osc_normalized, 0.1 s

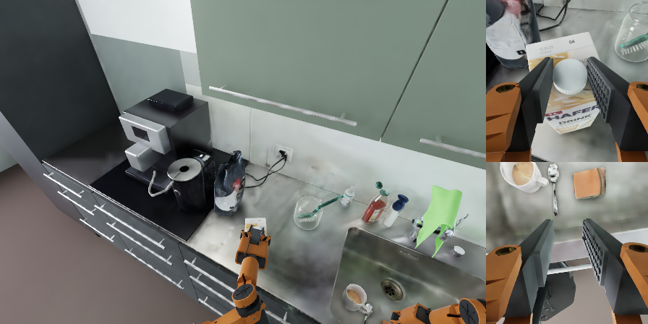R 241 -458 282, 15 -10 -98, -60 -80 -1, 27. L 499 -41 389, 82 -13 -56, -20 -98 -7, 31. Base. Camera 55 0 1098, 75 1 -66, 1 -100 0

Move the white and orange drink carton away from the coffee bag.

[0.000, 0.000, 0.000, 0.000, 0.000, 0.000, 0.23, 0.000, 0.000, -0.012, 0.000, 0.000, 0.000, 1.00, 0.000, 0.000, 0.000]
